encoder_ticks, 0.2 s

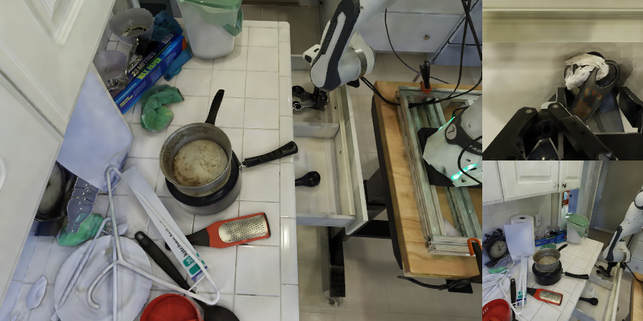R joints -45 49 3 -135 15 185 -57, 301 -304 -158, 0 0 -100, -2 100 0, 56. Camera 526 433 755, 3 -46 -89, -100 -7 0
1532,2608,2078,515,2215,4151,1404,56

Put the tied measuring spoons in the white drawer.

1532,2610,2078,516,2212,4153,1403,16
